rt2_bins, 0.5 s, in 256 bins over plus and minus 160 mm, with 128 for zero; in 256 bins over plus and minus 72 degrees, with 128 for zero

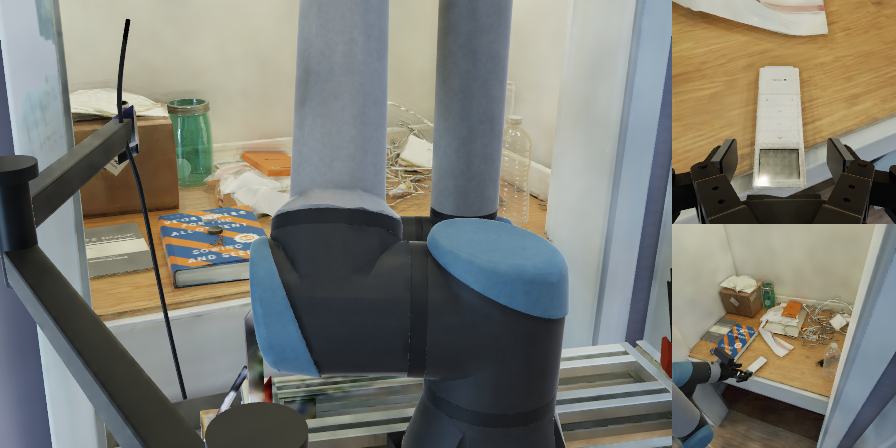R 495 -31 50, 68 -21 -71, -29 -96 0, 65. Camera -536 307 501, 89 -28 -36, -29 -96 0

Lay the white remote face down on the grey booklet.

0 132 127 111 128 128 128 61
